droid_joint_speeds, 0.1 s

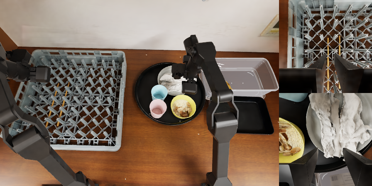R joints 8 136 132 -82 0 -75, 472 -181 92, 7 1 -100, 99 -13 6, 45. L joints 32 127 132 -77 12 33, 434 477 200, 38 0 -92, -3 -100 -1, 13. Camera 56 40 805, 44 0 -90, 0 -100 -1

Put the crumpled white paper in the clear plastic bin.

[-0.04, 0.17, -0.15, 0.16, -0.02, -0.05, 0.48, 0.00, 0.00, 0.00, 0.00, 0.00, 0.00, 0.84]
